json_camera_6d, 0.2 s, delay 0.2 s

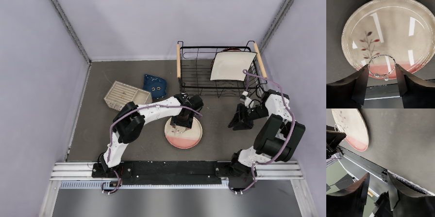R 344 86 883, -58 30 76, 80 40 45, 37. L 95 97 956, 8 31 95, 97 19 -14, 55. Camera 946, -3 -48 -88
{"right": {"position": [0.344, 0.086, 0.883], "rotation": [0.171, -0.866, 0.470, 0.796, 0.402, 0.452], "gripper": 0.037}, "left": {"position": [0.095, 0.097, 0.956], "rotation": [0.221, -0.932, 0.288, 0.972, 0.187, -0.139], "gripper": 0.055}}

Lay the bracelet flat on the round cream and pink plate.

{"right": {"position": [0.344, 0.086, 0.883], "rotation": [0.170, -0.866, 0.471, 0.796, 0.403, 0.452], "gripper": 0.038}, "left": {"position": [0.113, 0.106, 0.977], "rotation": [0.225, -0.938, 0.263, 0.970, 0.191, -0.147], "gripper": 0.038}}
